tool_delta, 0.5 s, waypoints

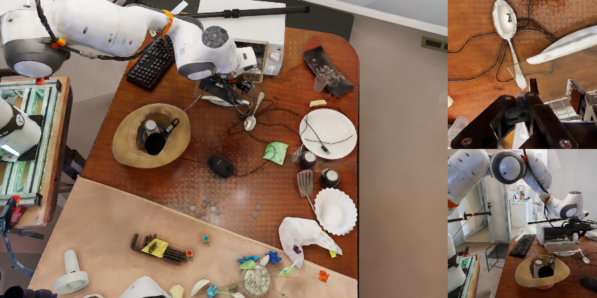R 60 927 687, 24 95 21, -82 8 56, 38. Camera 1078, 0 90 43, 100 0 0

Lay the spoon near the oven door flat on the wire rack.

R510446541502495481495
